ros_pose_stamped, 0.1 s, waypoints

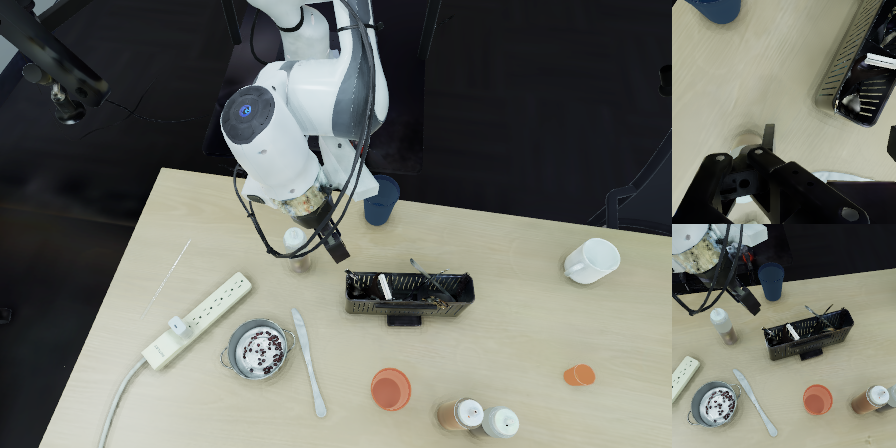R 498 125 220, -4 28 -96, 85 51 12, 82. Camera 817 164 893, -46 -5 -89, -11 99 0
pose: {position: {x: 0.4975, y: 0.1248, z: 0.2201}, orientation: {x: -0.481, y: -0.865, z: -0.116, w: 0.086}}
gripper: {position: 0.0820}

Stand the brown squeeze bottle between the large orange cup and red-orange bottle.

pose: {position: {x: 0.4786, y: 0.0826, z: 0.2227}, orientation: {x: -0.474, y: -0.880, z: -0.029, w: -0.016}}
gripper: {position: 0.0822}
